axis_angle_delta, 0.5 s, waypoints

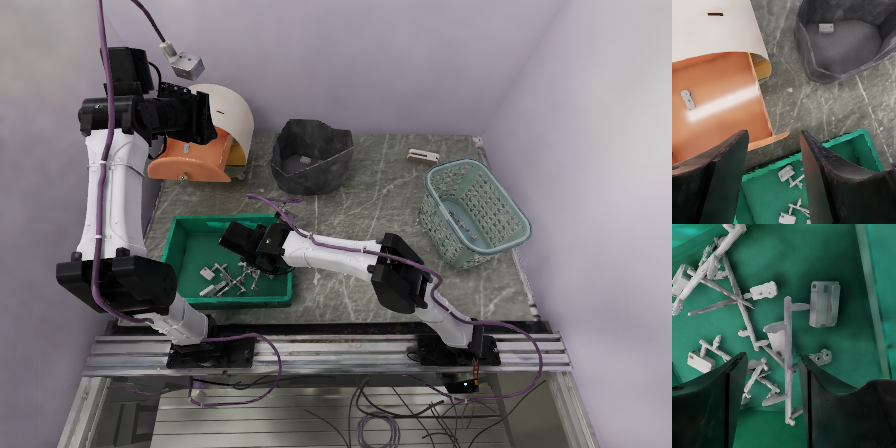R 229 203 72, 52 19 -83, -27 -89 -37, 45. L 417 302 348, 76 -28 -59, -33 -94 1, 45. Camera -125 37 852, 51 -4 -86, -1 -100 4

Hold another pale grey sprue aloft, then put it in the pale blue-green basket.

right position: 0.2 -0.4 -2.0; rotation: -0.81 0.42 0.41 2.6; gripper: 4.6
left position: 0.0 0.0 0.0; gripper: 4.5
